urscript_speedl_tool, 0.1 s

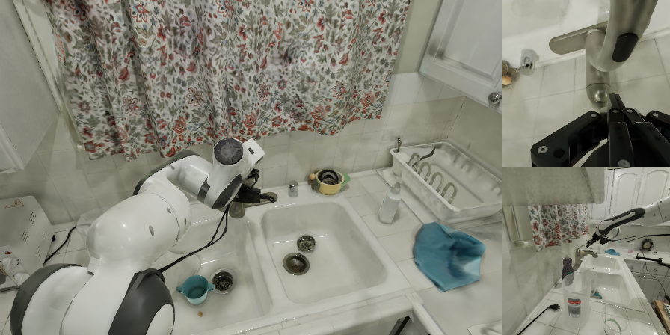R -30 647 801, 7 75 66, -99 0 10, 0. Camera 893, 0 60 80, 100 0 0

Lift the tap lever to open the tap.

speedl(in_tool([-0.012, -0.003, 0.073, 0.02, 0.01, 0.07]), a=5)
rq_move(254)
